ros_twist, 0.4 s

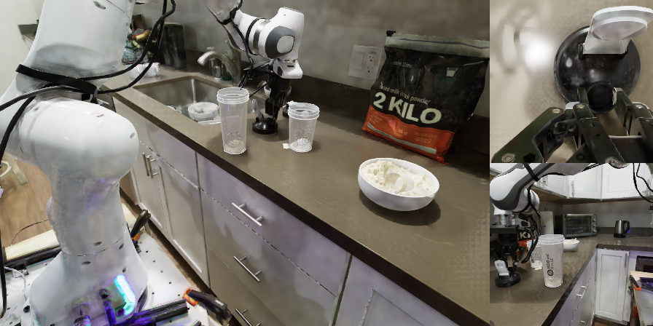R 652 198 45, -6 13 -99, 92 39 0, 32. Camera -46 -477 432, 56 66 -51, 76 -65 -1

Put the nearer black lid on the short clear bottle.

twist: {linear: {x: -0.065, y: -0.038, z: 0.084}, angular: {x: 0.00, y: 0.00, z: -0.35}}
gripper: {position: 0.000}
